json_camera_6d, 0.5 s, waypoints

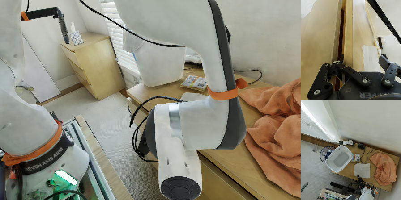R 105 70 580, 16 -26 95, 31 -90 -29, 88. Camera 423, -15 -78 -61
{"arm": {"position": [0.105, 0.070, 0.580], "rotation": [-0.937, -0.345, 0.060, 0.314, -0.903, -0.293], "gripper": 0.088}}

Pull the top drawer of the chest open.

{"arm": {"position": [0.106, 0.071, 0.582], "rotation": [-0.932, -0.356, 0.061, 0.328, -0.905, -0.271], "gripper": 0.088}}
